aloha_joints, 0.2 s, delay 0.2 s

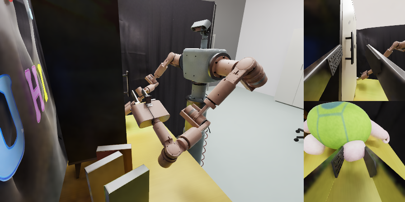R joints -68 55 44 -94 -9 54 67, 585 -411 90, 80 -14 -58, -17 -99 1, 38. L joints -128 -98 54 -56 89 -103 -92, 533 223 504, 16 -87 47, -98 -18 0, 48. Camera 718 923 724, -32 -88 -34, -94 34 0
[-2.230, -1.716, 0.949, -0.980, 1.562, -1.806, -1.605, 0.59, -1.187, 0.956, 0.762, -1.634, -0.153, 0.947, 1.164, 0.46]

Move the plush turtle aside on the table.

[-2.230, -1.716, 0.949, -0.980, 1.562, -1.806, -1.605, 0.57, -1.251, 0.804, 0.723, -1.740, -0.130, 0.821, 1.179, 0.00]
